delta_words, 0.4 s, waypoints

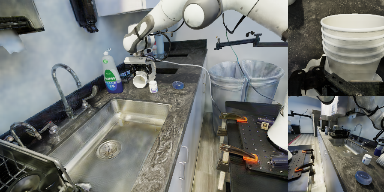R -66 382 981, -1 100 7, -95 -3 31, 88. Camera 569, -6 46 88, 99 14 0

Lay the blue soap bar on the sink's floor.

R right 2 up 67 near 8 tipnear 1 ccw 1
